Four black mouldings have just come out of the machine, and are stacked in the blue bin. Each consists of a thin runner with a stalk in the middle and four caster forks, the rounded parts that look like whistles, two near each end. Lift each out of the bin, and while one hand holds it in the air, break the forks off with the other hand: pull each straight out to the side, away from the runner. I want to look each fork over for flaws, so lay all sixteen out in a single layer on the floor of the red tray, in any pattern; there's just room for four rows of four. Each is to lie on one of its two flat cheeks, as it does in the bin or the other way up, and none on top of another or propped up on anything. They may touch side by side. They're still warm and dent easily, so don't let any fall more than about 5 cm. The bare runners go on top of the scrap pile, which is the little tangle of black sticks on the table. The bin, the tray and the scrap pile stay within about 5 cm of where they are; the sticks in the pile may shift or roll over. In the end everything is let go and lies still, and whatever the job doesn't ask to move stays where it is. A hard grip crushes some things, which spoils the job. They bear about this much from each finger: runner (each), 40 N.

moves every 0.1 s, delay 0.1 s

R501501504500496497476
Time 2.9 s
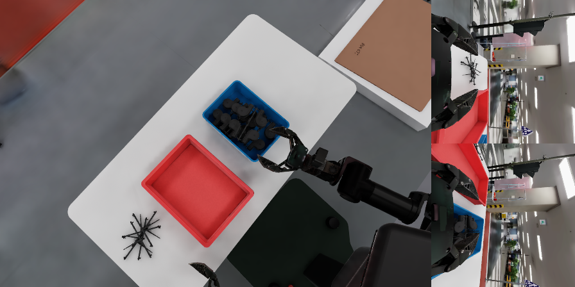C577 R530730311410502544544502590096e665712244 L462731202421502561561500579095e590706132

R501501508500491494476
R502498517502487491480e517491548
R503498520502484489490e516488559
R503497524503480486500
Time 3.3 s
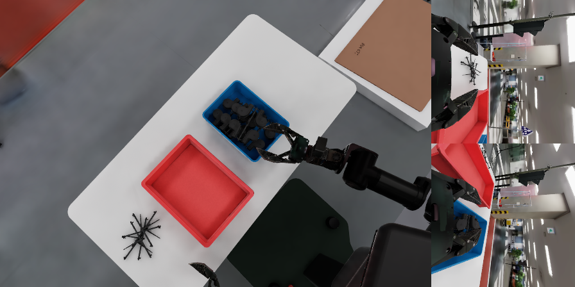C577 R531732314405514527527499596072e668709257 L462731202421502561561500579095e590706132

R503497527502478485500
R503495531503478485500
R504497533503478485500
R503497532503478485500
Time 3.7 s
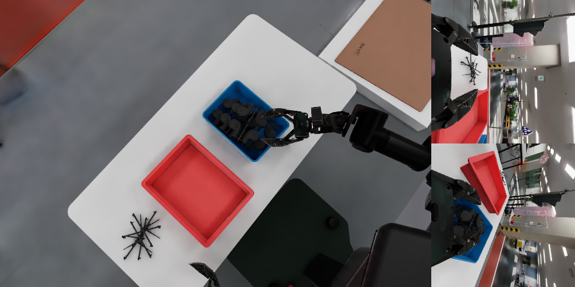C577 R533733322407536493491496600072e667701283 L462731202421502561561500579095e590706132

R503498532503479485500
R501497528502482488500
R500497526502485490500
R499497518502489492500
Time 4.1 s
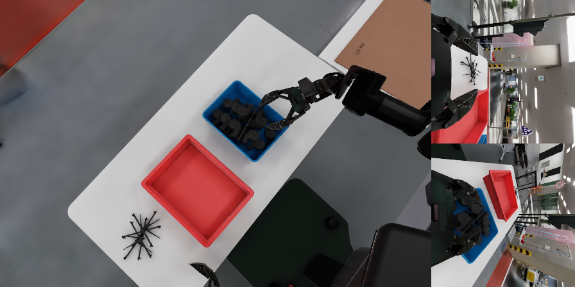C577 R535734332421553469463499593072e657692302 L462731202421502561561500579095e590706132

R498496514502493494500
R499498507501496497500
R499499504
hold
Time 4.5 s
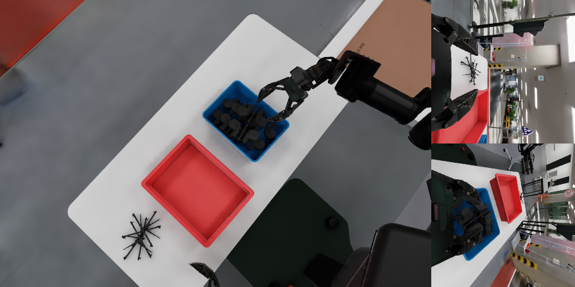C577 R534733335426557465457500590072e651689307 L462731202421502561561500579095e590706132

hold
hold
R495509499500500500460
R490518497500500500460
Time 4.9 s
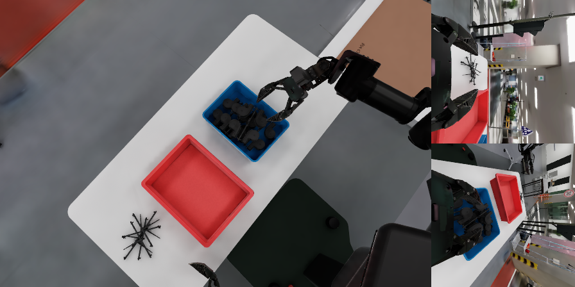C577 R534734335426557465457499590065e650690307 L462731202421502561561500579095e590706132

R486524494500499500460
R484526494500499501478
R483523493500500501491
R484520491
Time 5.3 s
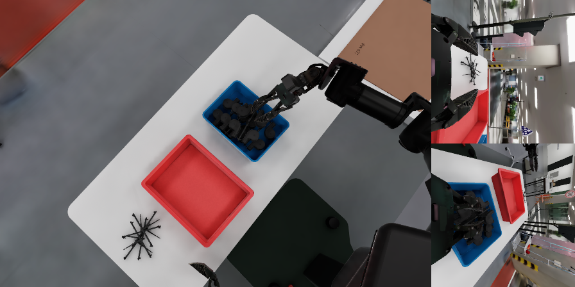C577 R528744333426557465456499590025e645693305 L462731202421502561561500579095e590706132

R485514492
R486513493
R491507496
R496502498
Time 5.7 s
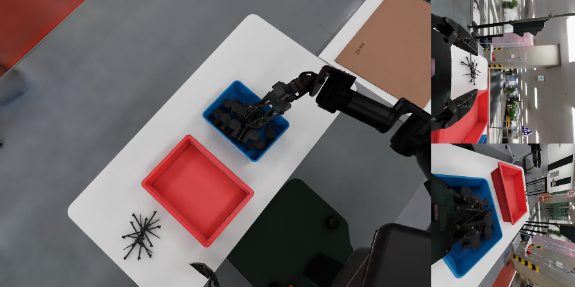C577 R523749330426557464456499590025e641696304 L462731202421502561561500579095e590706132

hold
hold
hold
R499500500500500500475 L500500500500500500460
R500500500500500500475 L500500500500500500460
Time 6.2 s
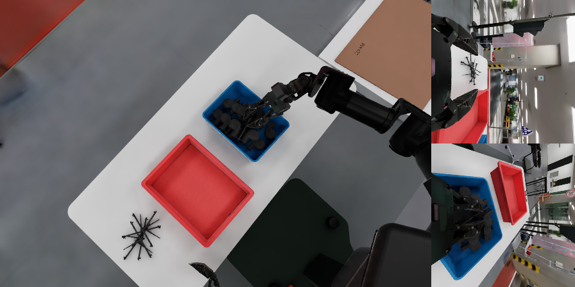C577 R523749331426557465456499590017e640696304 L462731202421502561561500579091e590706132

R500500500500500500484 L500500500500500500464
L500500500500500500480
L500500500500500500494
hold
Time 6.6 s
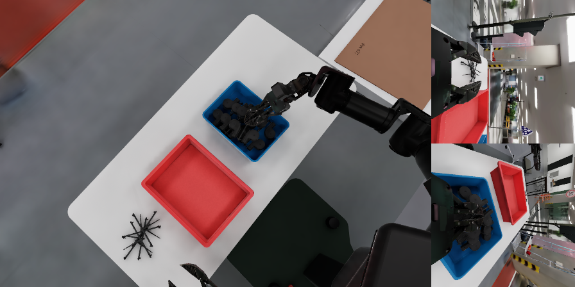C577 R523749331426557465456499590004e640696304 L462731202421502561561500579055e590706132

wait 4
R500489500
R500479500
R500463502 Le489495481
R500453502 Le485493475
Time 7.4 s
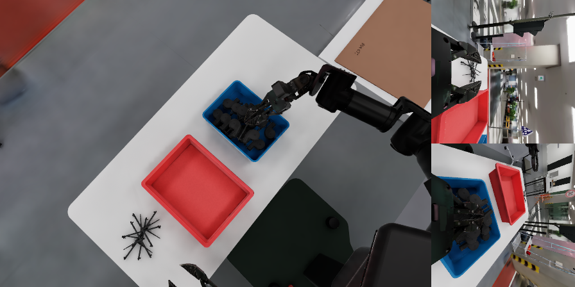C577 R523743330426557464456500590004e642694306 L461731202420502560560500580055e590705131

R500441501499501500497 L503503502
R500436500496502500497 L501502500
R501454494484507499497 Le484492477
R504475489472513497497 Le478490471
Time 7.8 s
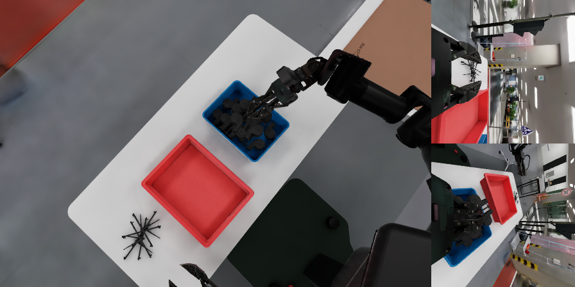C577 R524721329425554461461512591004e643691308 L461731202420502560560500580055e586703125

R505491486467515495497 L510500513500506497500
R504495485467514495497 L517498521502510493500
R504497486467515496497 L525491533503515491500e473481466
R505497486467515496497 L531490541502518489500e465480465
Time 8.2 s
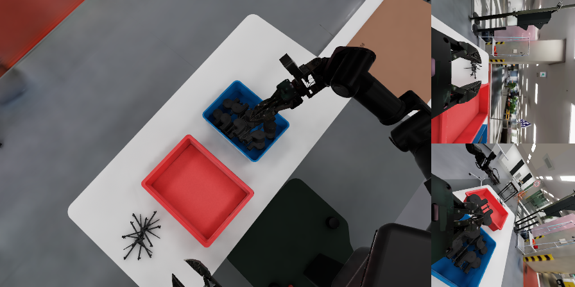C577 R526719322420540455483557580004e639696304 L468730210430507571570492571055e580700117

R506497486466515496497 L537490549502522487500
R505496486466516496497 L539490551503523485500
R504495486465516496497 L539489551503523486500
R506496487465515497497 L538488552503523486500
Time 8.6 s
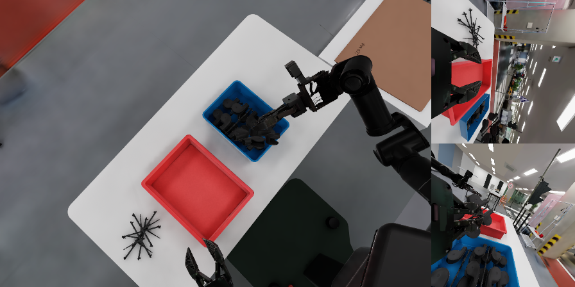C577 R527718315413525457502588548004e634705295 L484726231459514590586473543055e566697110

R508499487461517494497 L538490552502523486500
R510501484456519493497e540519462 L538490551502523487500
R513501483451521492497e553519451 L537491551502523487500
R517510478446520489497e558519439 L536494550501523486500
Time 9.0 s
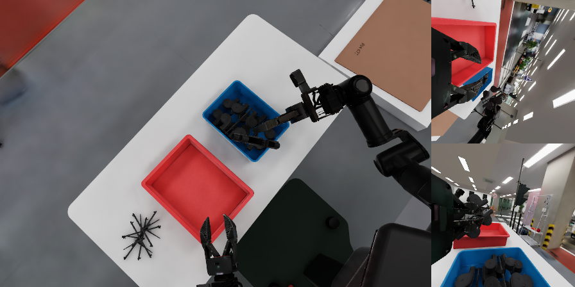C577 R527714312406512468509599512004e640711283 L501720253496513599587452509055e547702116

R518515472445519489497e554516430 L534496550501522487500
R516516468450516490497e546511427 L532498551500520489500
R512512469465511493497 L525504548499513493500
R507502480476509496497 L518508545498507497500
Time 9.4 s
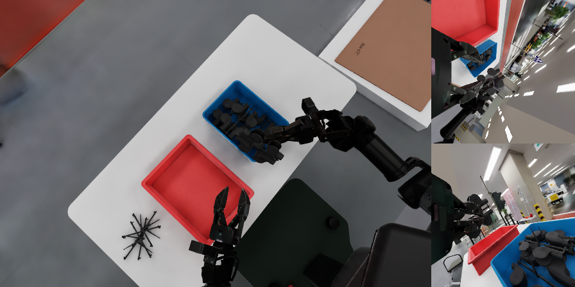C577 R532717304402509485516583447004e656715263 L515716274527505596577439482055e532709132

R504499488483507498497e519495477 L511513533496502498500
R503498492488505499497e519493490 L505513523496499500500
R503500493494502499497 L499514509496498501500
R501499496 L497514500496498501500
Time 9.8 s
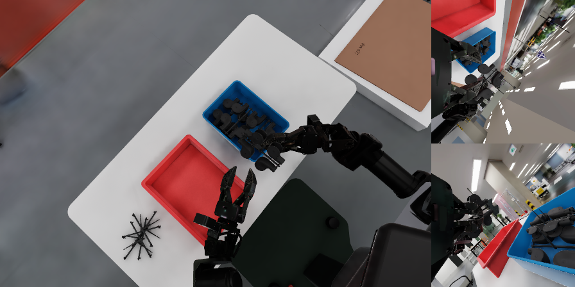C577 R533717301401509491513571431004e661714254 L520715286530504595575438478055e529713144

L494516496495498501500
L495515495495498500500
L495515495495498500500
L495515495496498501500
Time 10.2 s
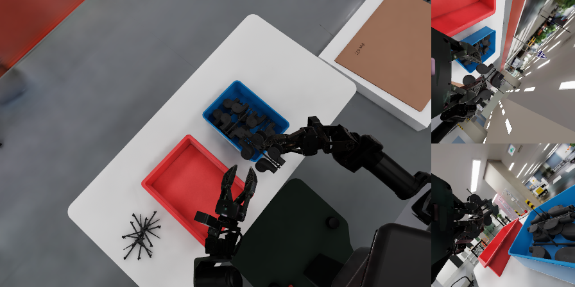C577 R533717301401509491513571431004e662714254 L519716286529505595575437480055e529713145

L498510497
L499507498
L499503498
L499502499
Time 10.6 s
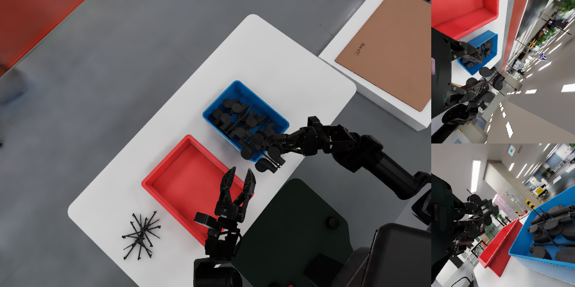C577 R533717301401509491513571431004e662714254 L518719285529507596576437482055e528713144

hold
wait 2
L503501509
L506502518499501500500
L509501522
